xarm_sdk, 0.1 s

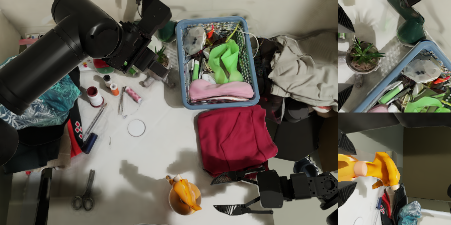R 190 -115 140, -6 96 -27, 100 6 0, 44. L 557 31 95, 30 -26 -92, -67 -74 -1, 80. Camera 151 15 855, 32 -3 -95, -2 -100 3
right.set_servo_cartesian([189.7, -115.0, 139.6, -179.9, -74.4, 93.5])
right.set_gripper_position(395)
left.set_servo_cartesian([557.1, 31.3, 94.5, -179.7, -23.5, -42.3])
left.set_gripper_position(719)

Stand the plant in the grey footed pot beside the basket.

right.set_servo_cartesian([189.8, -114.9, 139.8, -179.9, -74.4, 93.5])
right.set_gripper_position(407)
left.set_servo_cartesian([547.4, 41.8, 133.8, -179.5, -23.9, -42.5])
left.set_gripper_position(722)
